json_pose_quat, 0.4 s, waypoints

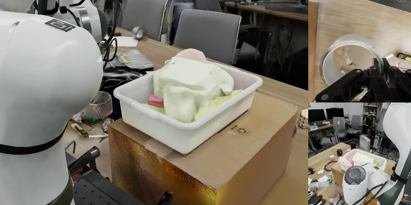R 382 384 245, 2 2 -100, -19 98 2, 7. Camera -128 -355 727, 65 58 -49, 66 -75 0
{"arm": {"position": [0.382, 0.384, 0.245], "rotation": [0.012, -0.096, 0.995, 0.011], "gripper": 0.007}}

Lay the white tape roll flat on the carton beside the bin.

{"arm": {"position": [0.386, 0.322, 0.427], "rotation": [0.001, -0.345, 0.938, -0.002], "gripper": 0.000}}
